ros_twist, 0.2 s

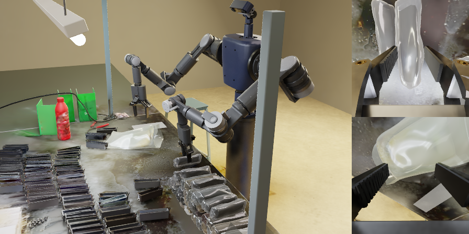R 441 -416 171, -7 2 -100, 64 -76 -6, 74. L 320 9 77, -15 -12 -98, -10 99 -11, 46. Camera 984 1681 956, -32 -88 -34, -94 34 0

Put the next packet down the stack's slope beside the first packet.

right_twist: {linear: {x: 0.000, y: 0.000, z: 0.000}, angular: {x: 0.00, y: 0.00, z: 0.00}}
right_gripper: {position: 0.074}
left_twist: {linear: {x: 0.002, y: 0.004, z: -0.109}, angular: {x: 0.00, y: 0.00, z: 0.00}}
left_gripper: {position: 0.041}
